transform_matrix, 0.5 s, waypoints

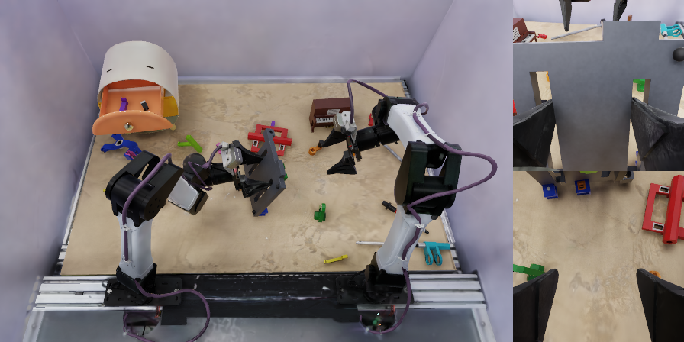R 343 -199 141, -5 90 -44, 100 5 1, 85. L 305 -18 128, 17 -98 9, -99 -17 1, 76. Camera -162 13 966, 49 -1 -87, -1 -100 0
right matrix: -0.030 0.998 -0.046 0.343 0.442 0.054 0.896 -0.199 0.897 0.007 -0.443 0.141; gripper: 0.085
left matrix: -0.009 -0.985 0.171 0.305 0.085 -0.171 -0.982 -0.018 0.996 0.006 0.085 0.128; gripper: 0.076

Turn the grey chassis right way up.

right matrix: -0.031 0.998 -0.046 0.343 0.441 0.055 0.896 -0.199 0.897 0.008 -0.442 0.141; gripper: 0.084
left matrix: -0.016 -0.987 0.157 0.304 0.087 -0.158 -0.984 -0.015 0.996 -0.002 0.088 0.132; gripper: 0.074
